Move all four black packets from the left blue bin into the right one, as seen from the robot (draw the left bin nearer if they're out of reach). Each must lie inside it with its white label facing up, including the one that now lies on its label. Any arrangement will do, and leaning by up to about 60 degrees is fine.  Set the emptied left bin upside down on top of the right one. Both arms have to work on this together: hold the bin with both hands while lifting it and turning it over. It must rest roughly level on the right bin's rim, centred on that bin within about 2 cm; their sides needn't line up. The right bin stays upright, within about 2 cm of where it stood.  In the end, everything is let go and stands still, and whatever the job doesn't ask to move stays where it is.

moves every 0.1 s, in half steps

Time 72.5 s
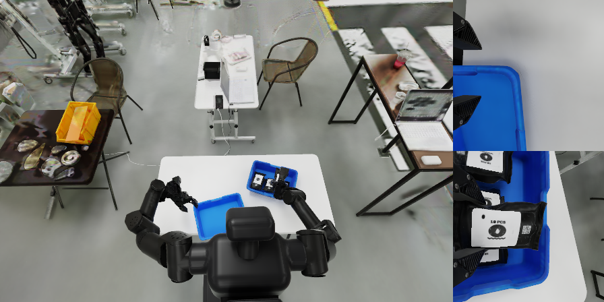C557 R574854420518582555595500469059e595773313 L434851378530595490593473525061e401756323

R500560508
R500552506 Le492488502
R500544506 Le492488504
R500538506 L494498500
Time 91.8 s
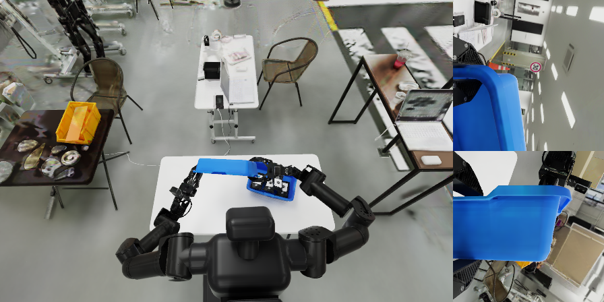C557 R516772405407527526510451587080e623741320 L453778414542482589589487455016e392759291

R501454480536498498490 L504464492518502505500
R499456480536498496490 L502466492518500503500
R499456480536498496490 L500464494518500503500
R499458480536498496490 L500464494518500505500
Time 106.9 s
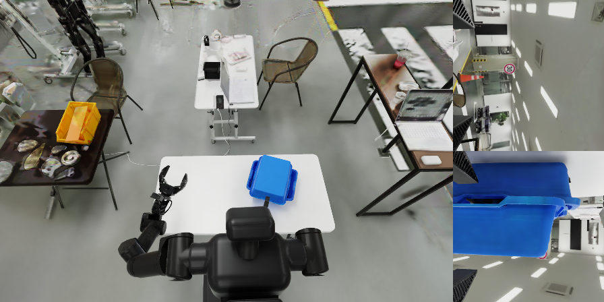C557 R554852397530501595499400501103e567785299 L426775414543467584590509458103e395762294

R497500486e510498503
R494492492
R493496490
R493500486
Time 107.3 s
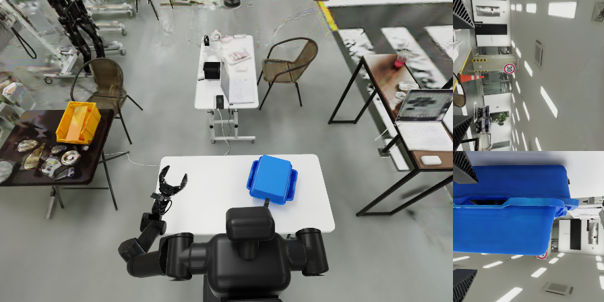C557 R554851395530500595498400501103e568785299 L426775414543467584590509458103e395762294

R495500484
R493500484
R497500490
hold
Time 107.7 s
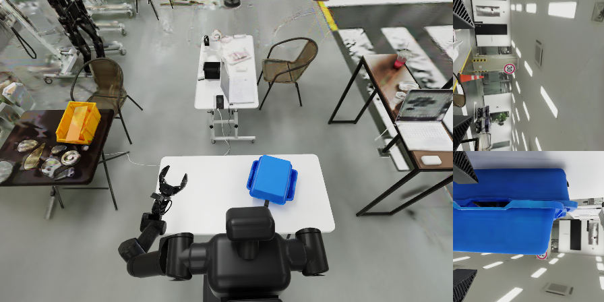C557 R553852392530501595499400501103e569785297 L426775414543467584590509458103e395762294

hold
hold
hold
hold
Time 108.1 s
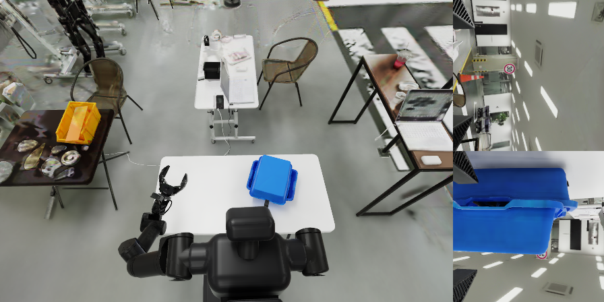C557 R553851392530500595498400501103e569785297 L426775414543467584590509458103e395762294

hold
hold
hold
hold
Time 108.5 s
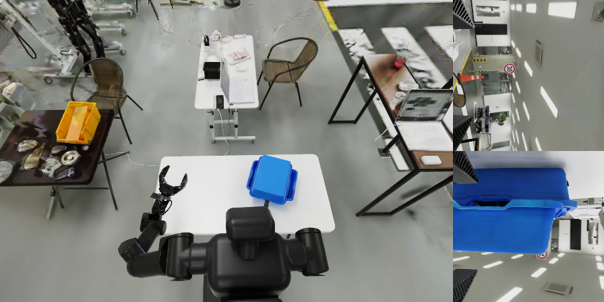C557 R553851392530500595498400501103e569785297 L426775414543467584590509458103e395762294

hold
hold
hold
hold
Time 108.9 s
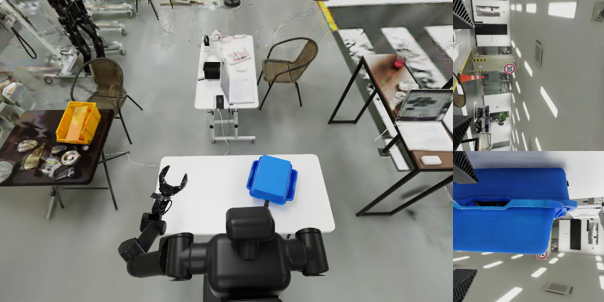C557 R553851392530500595498400501103e569785297 L426775414543467584590509458103e395762294

done
